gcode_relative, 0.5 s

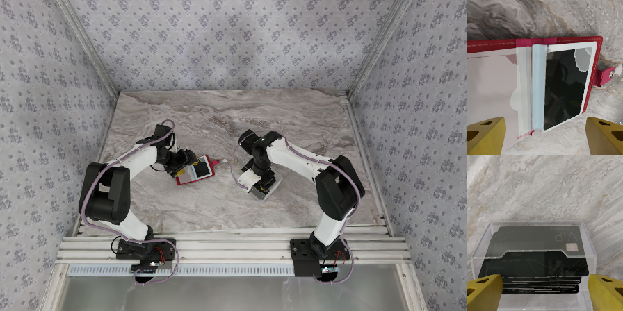R 233 -89 74, -4 7 -100, 70 71 2, 63. L 302 175 50, 18 -46 -87, 35 -79 50, 57. Camera -167 -1 955, 50 0 -87, 0 -100 0

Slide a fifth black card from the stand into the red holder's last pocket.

T1 G91 G1 X-1.1 Y0.9 Z-6.1 A-0.1 B0.1 C-0.1 S45.5
T2 G91 G1 X-1.4 Y6.4 Z0.7 A-6.6 B-2.2 C0.3 S50.3
